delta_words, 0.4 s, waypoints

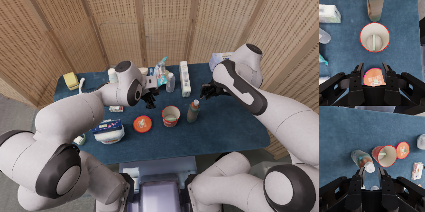R 224 802 507, -36 93 -3, -93 -36 -7, 26. L -43 869 510, 32 95 5, 9 2 -100, 34. Camera 1117, -1 87 49, 100 1 0

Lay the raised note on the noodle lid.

R right 0 tipaway 0 open 1 L left 7 down 3 near 13 tipnear 1 cw 1 tipleft 1 open 1
